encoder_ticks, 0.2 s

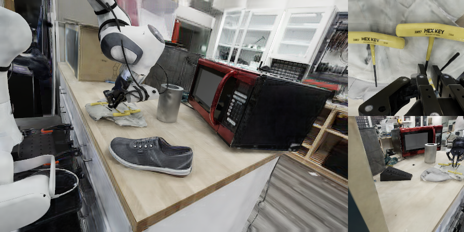R joints 66 -35 -89 -150 -11 128 -114, 357 -18 49, -15 50 -85, -96 -27 1, 15. Camera 127 -662 311, 61 70 -37, 78 -59 19
2800,1654,1040,344,1927,3507,746,15

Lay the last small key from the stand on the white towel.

2796,1660,1039,343,1922,3523,748,15
